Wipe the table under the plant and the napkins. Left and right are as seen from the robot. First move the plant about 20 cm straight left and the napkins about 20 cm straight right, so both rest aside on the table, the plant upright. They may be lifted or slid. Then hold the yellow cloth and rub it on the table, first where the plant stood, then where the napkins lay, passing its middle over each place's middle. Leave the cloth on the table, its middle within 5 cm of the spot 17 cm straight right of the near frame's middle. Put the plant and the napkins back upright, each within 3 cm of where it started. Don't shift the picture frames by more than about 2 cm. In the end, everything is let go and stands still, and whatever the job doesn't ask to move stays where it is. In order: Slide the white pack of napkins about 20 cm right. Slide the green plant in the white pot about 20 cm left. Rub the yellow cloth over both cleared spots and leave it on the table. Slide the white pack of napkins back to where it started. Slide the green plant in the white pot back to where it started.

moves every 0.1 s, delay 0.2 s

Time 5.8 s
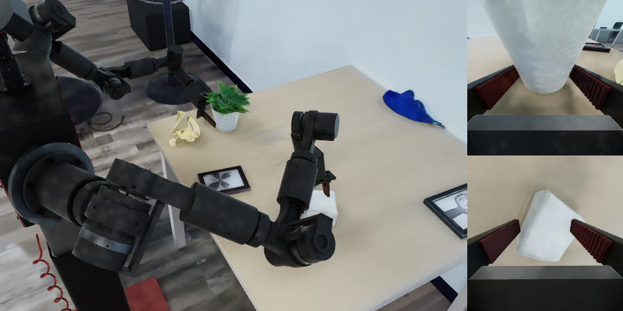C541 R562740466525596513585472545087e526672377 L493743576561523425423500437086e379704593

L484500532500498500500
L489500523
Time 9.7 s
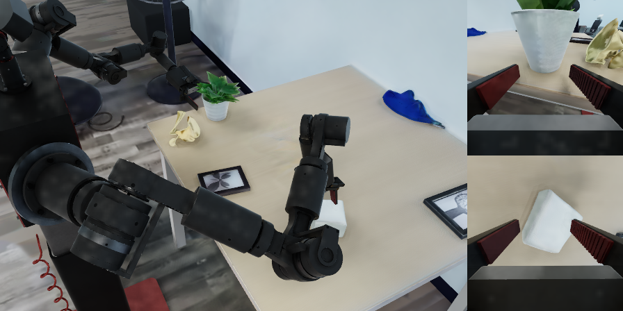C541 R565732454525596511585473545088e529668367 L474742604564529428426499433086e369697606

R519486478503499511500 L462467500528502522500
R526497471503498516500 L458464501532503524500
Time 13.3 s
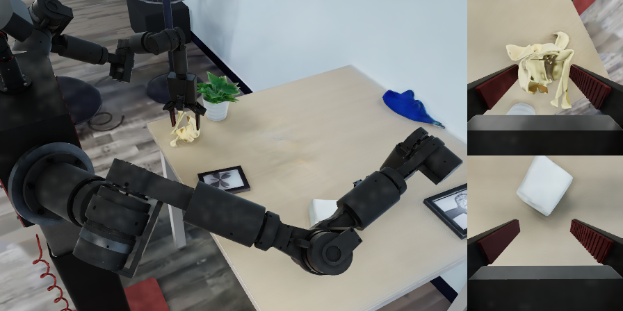C541 R581724435488597520587500550088e534656364 L457739558499600500403499523085e401681603

L499501500500500500488
L499501500500500500490
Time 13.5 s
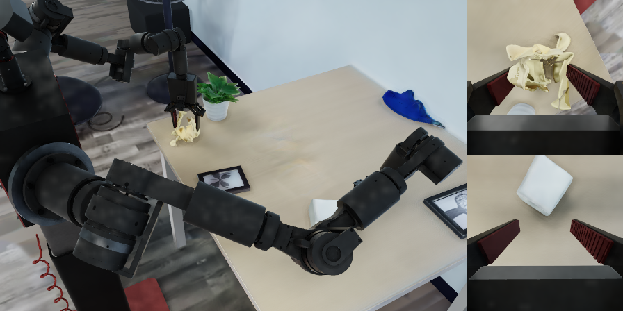C541 R581724435488597520587500550088e534656364 L457739558500600499403500523076e401681603

L499501500500500501494
L499501500500500501495
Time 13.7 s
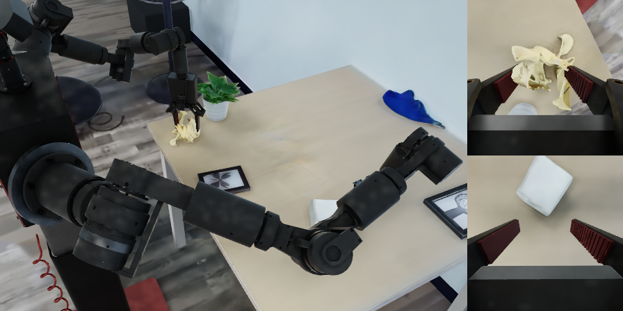C541 R581724435488597520587500550088e534656364 L458738558501600499403501523071e401681603

L499501500500500500495
L498501500500500500505
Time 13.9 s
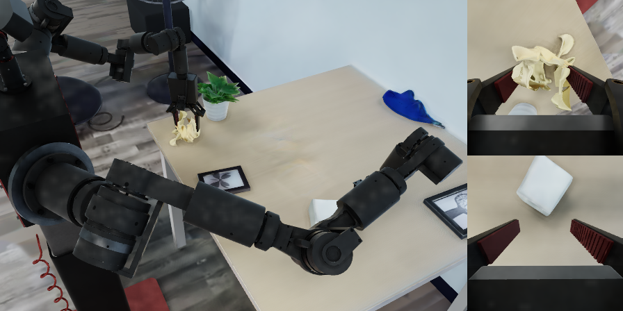C541 R581724435488597520587500550088e534656364 L458738558501600499403501523070e401681603

hold
hold
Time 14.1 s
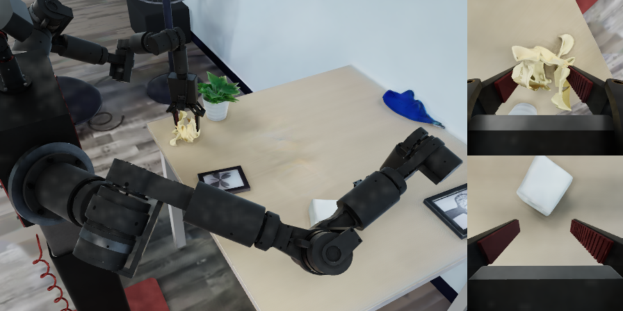C541 R581724435488597520587500550088e534656364 L458738558501600499403501523070e401681603

hold
L502501499500497501490
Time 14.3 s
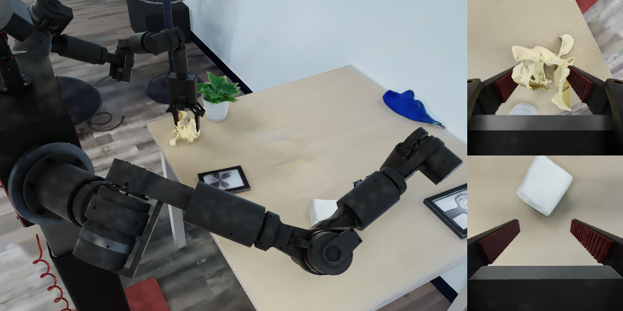C541 R581724435488597520587500550088e534656364 L458738558501600499403501523070e401681603

L505501497500494501490
L514500494500486500490
L521499492500480500504
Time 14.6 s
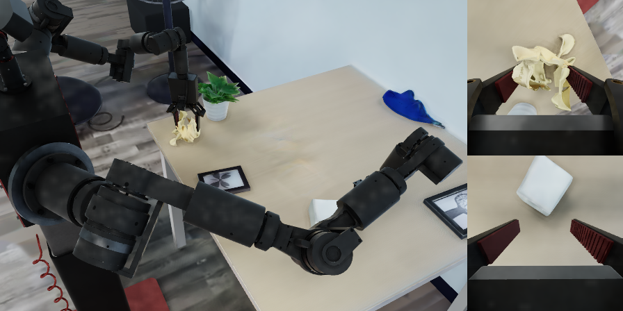C541 R581724435488597520587500550088e534656364 L459738558500600499402500520070e402681602

L528499490500476501500
L533499488500472500500
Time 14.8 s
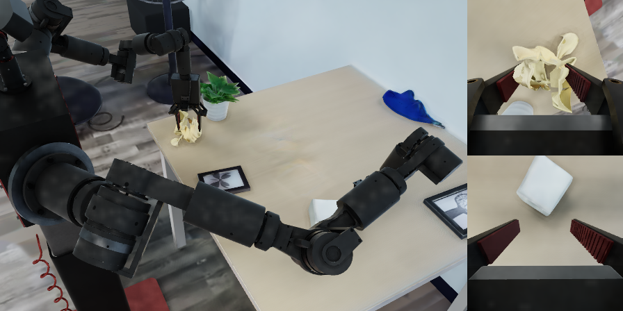C541 R581724435488597520587500550088e534656364 L461738557499600500400499508068e404681600

L535499486500471500500
L535498486500472500500
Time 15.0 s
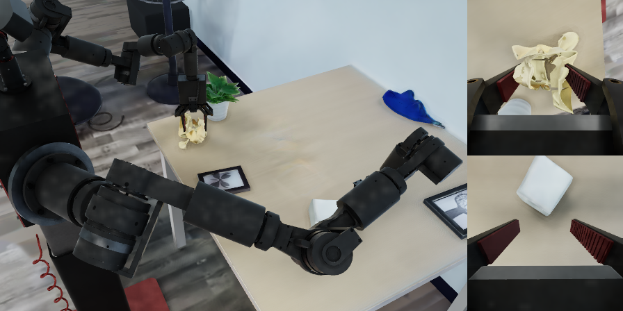C541 R581724435488597520587500550088e534656364 L467738556499600500401499488068e408680595

L535498486499472500500
L535499487499471499500
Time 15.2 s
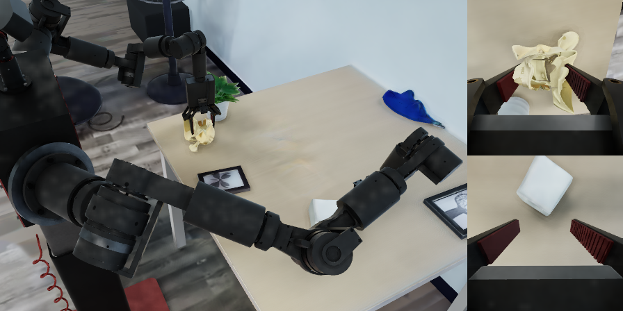C541 R581724435488597520587500550088e534656364 L474738553499600500406499466068e413679590

L535499487500471499500
L535499487500471499500
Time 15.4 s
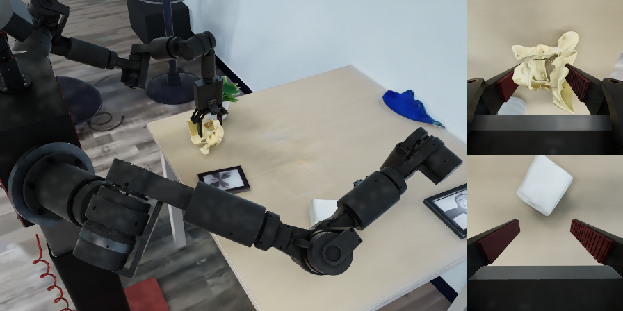C541 R581724435488597520587500550088e534656364 L481738551499600500415499447068e418678585

L535499487499471499500
L534500487499471499500
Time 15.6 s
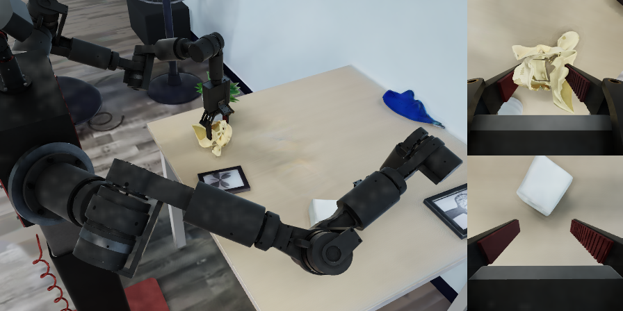C541 R581724435488597520587500550088e534656364 L487738549500600500430500429068e422676580

L530500489499475499500
L527499490499479499500
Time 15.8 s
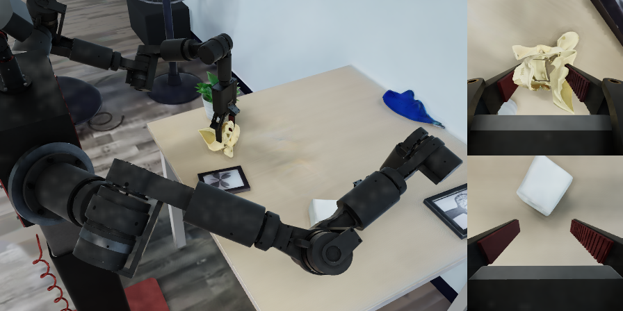C541 R581724435488597520587500550088e534656364 L494738546501600500447500415068e425673575

L518499493500485499500
L511499494500491499500
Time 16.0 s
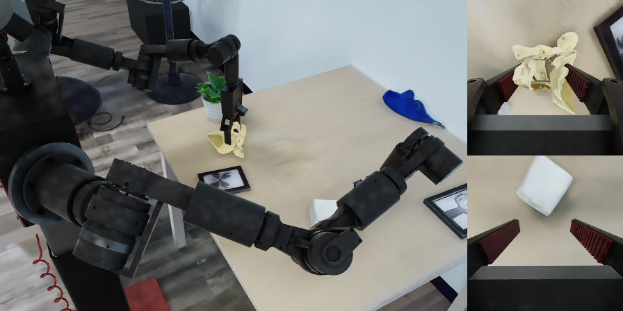C541 R581724435488597520587500550088e534656364 L500738544502600499463500407068e428671571

L505500497500496500500
L502500499
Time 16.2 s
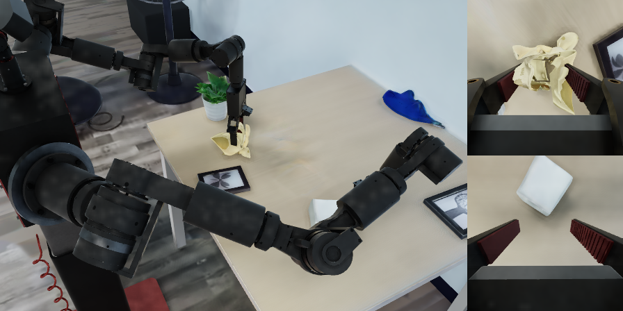C541 R581724435488597520587500550088e534656364 L503738543503600500472500404068e430669568

hold
hold
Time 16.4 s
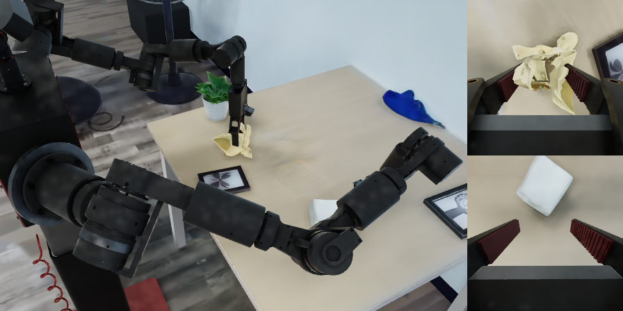C541 R581724435488597520587500550088e534656364 L504738543503600500475500403068e430668567

hold
L504500509500501499490
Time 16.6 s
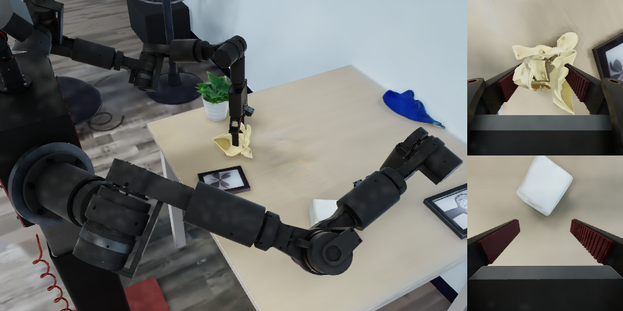C541 R581724435488597520587500550088e534656364 L504738543503600500475500403068e430668567

L508499518
L512498533
L514499544
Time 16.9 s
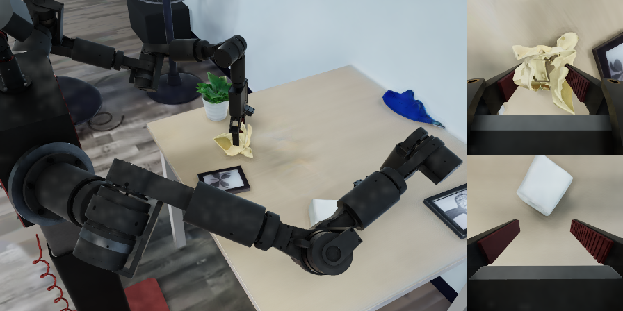C541 R581724435488597520587500550088e534656364 L505738544503600499473500404067e431668568

L512499539
L509500529
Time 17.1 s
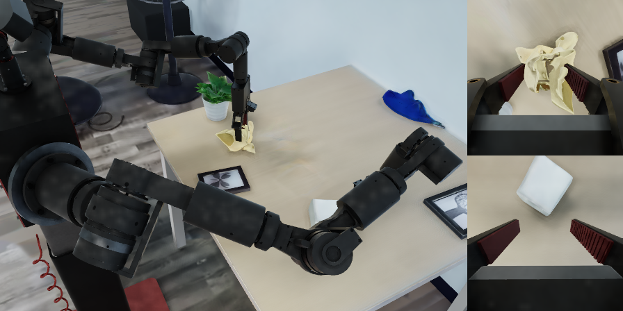C541 R581724435488597520587500550088e534656364 L508738551504600499472500404066e431666570

L502500505500499500504
L497500484
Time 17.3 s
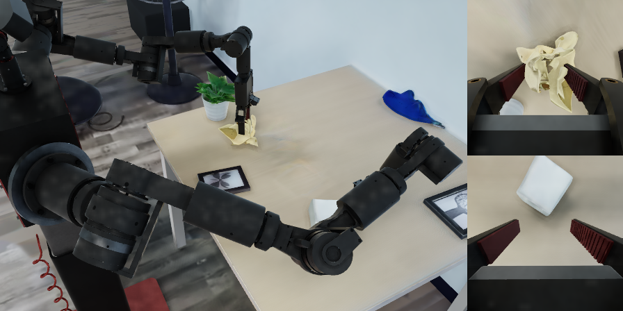C541 R581724435488597520587500550088e534656364 L510738559504600499473500404065e431663572

L492500468
L490501455
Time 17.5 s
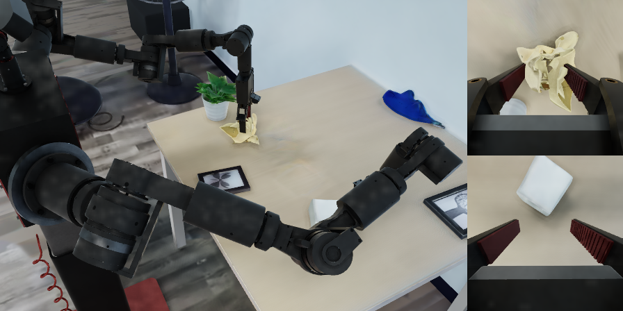C541 R581724435488597520587500550088e534656364 L511737559504600500474501403065e432663572

L491501460
L493501471
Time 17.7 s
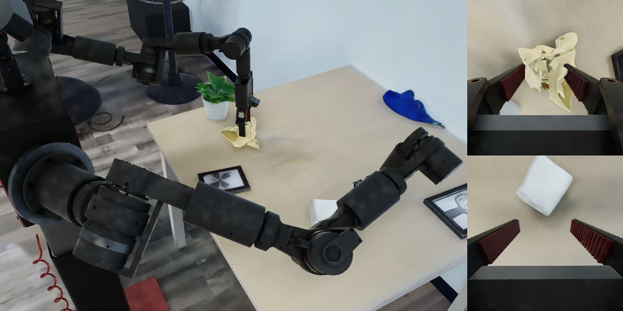C541 R581724435488597520587500550088e534656364 L510737552505600499475501403065e431665570

L499501496
L504501514
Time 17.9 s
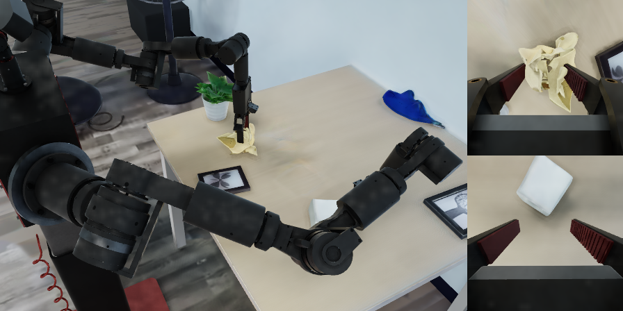C541 R581724435488597520587500550088e534656364 L508737544505600499474500403065e431666567

L510500533
L514500544
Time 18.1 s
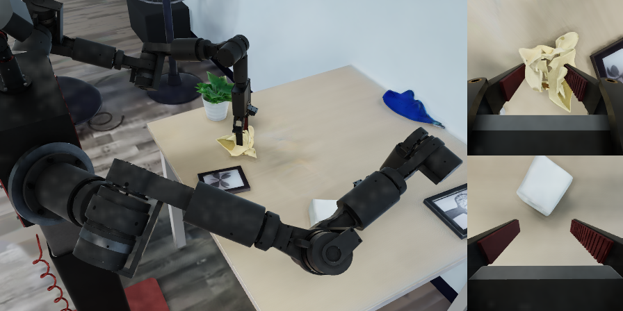C541 R581724435488597520587500550088e534656364 L508737543504600499473500404065e432666567

L512500539
L509500529
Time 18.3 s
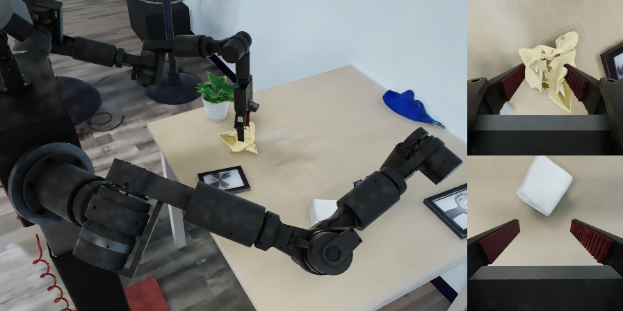C541 R581724435488597520587500550088e534656364 L510738551504600499473500404065e432664568

L502500505
L496500485
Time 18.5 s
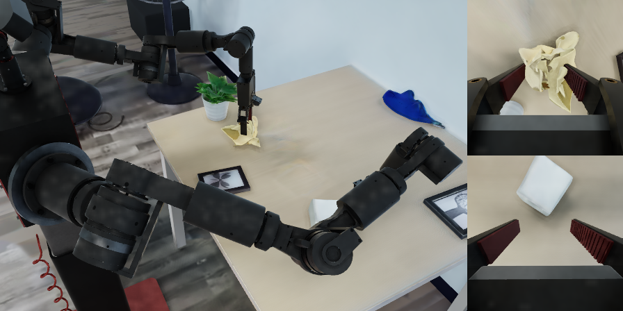C541 R581724435488597520587500550088e534656364 L512738558504600499474500404065e433662570

L492500467
L490501456
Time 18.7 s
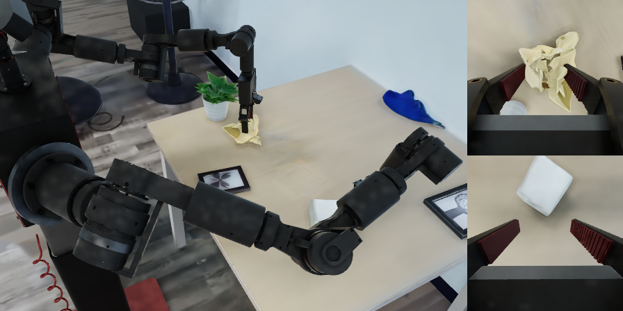C541 R581724435488597520587500550088e534656364 L513737558504600500474501403065e433662570

L491501461
L493501470
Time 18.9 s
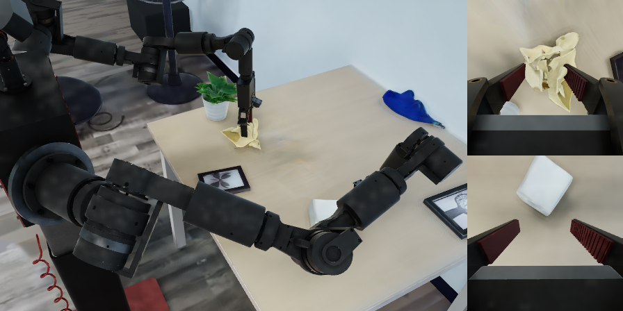C541 R581724435488597520587500550088e534656364 L512737551505600499475501403065e433663568

L499501495
L504501514
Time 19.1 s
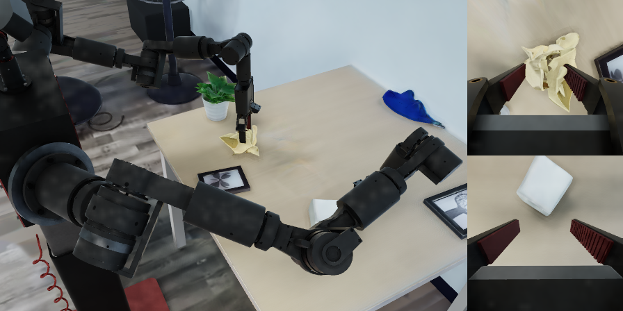C541 R581724435488597520587500550088e534656364 L510737544505600499474501403065e433664565

L510501532
L513501544
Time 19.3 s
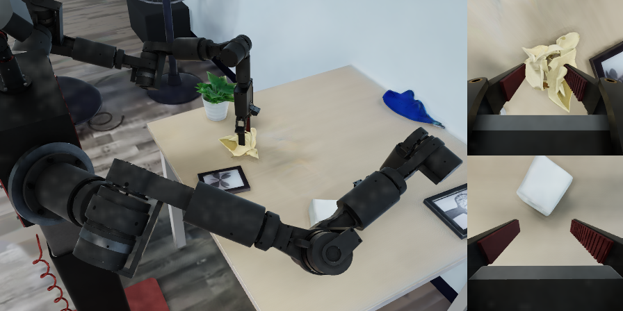C541 R581724435488597520587500550088e534656364 L510737543504600499473500404065e433664565

L512500539
L509500529
